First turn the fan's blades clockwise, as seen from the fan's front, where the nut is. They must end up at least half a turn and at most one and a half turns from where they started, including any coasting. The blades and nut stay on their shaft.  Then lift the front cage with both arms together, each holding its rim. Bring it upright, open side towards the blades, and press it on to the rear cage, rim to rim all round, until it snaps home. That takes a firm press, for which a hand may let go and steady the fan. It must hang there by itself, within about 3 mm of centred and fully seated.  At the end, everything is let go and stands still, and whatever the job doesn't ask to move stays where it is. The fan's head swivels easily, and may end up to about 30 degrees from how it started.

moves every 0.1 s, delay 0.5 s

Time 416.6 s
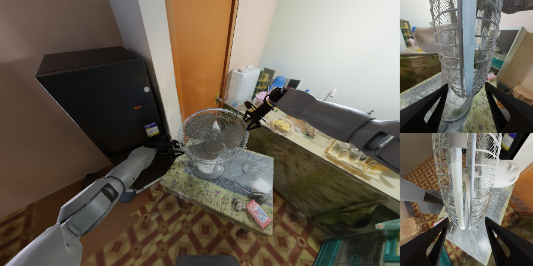C544 R562623392439578486496515599088e632569299 L475662382600504505505486401088e411620280 E500544

R527454506502502500500 L458489499500497501500
R524449499 L461475495
R523444496 L464466491
R520441495 L465466489
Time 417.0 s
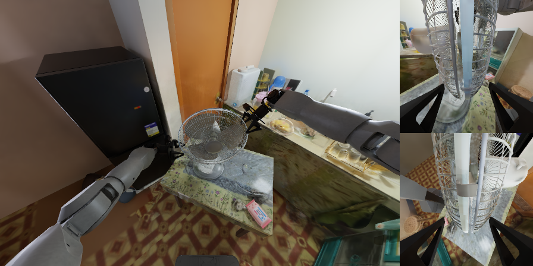C544 R563618391440578482492517598090e633566298 L469662380600503502502485401089e409619279 E500544

R515461498 L475481493
R509482501 L485499497
R506496501 L492505501
R505500500 L495505501
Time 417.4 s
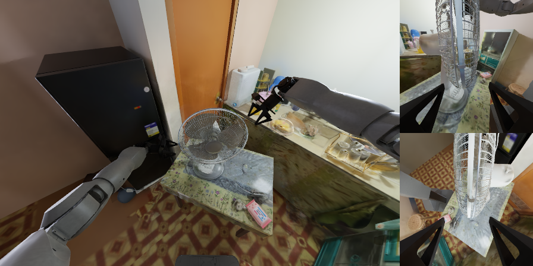C544 R570603390440578482493517598090e636561297 L459653378600503502503487401089e402616275 E500544

R504497501 L496502501
R503496501 L496500502
R502497501 L497500502
R501498500 L498500501
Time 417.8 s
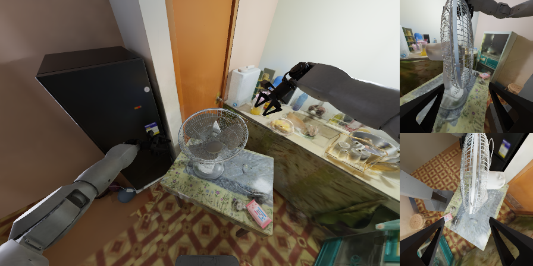C544 R573593390439578484494516599090e639556295 L453647376600503504504487401089e394613271 E500544

R501498500
R501499500
hold
hold
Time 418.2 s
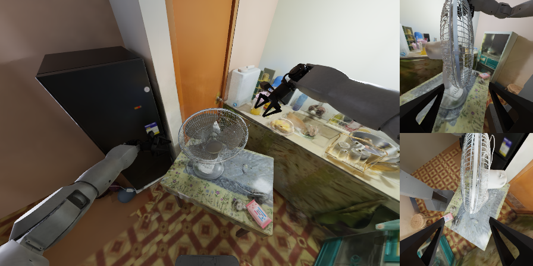C544 R573594390439578484494516599090e639557295 L453648376600504504505486401089e395613271 E500544

hold
hold
hold
hold
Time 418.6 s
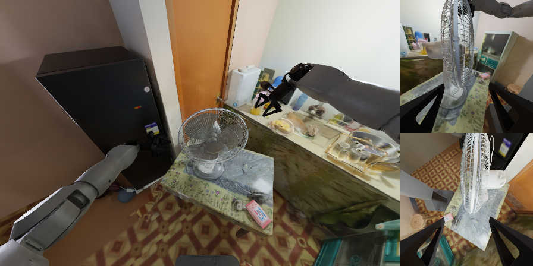C544 R573593390439578484494516599090e639556295 L453648376600504504505486401089e395613271 E500544

hold
hold
hold
hold
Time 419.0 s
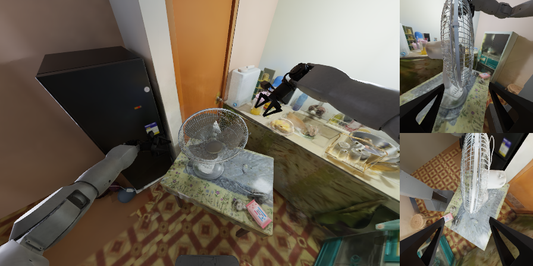C544 R573593390439578484494516599090e639556295 L453648376600504504505486401089e395613271 E500544

hold
hold
hold
hold
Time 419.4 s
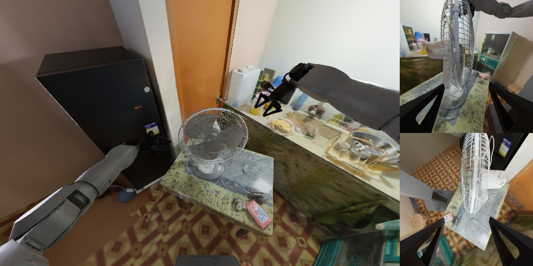C544 R573593390439578484494516599090e639556295 L453648376600504504505486401089e395613271 E500544

hold
hold
hold
hold
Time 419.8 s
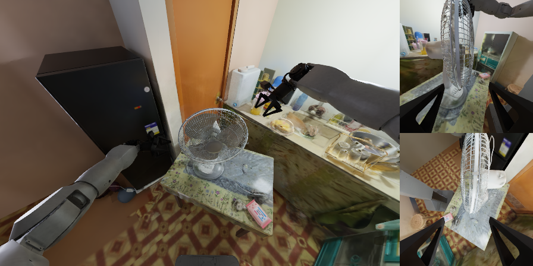C544 R573593390439578484494516599090e639556295 L453648376600504504505486401089e395613271 E500544

hold
hold
hold
hold
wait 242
done
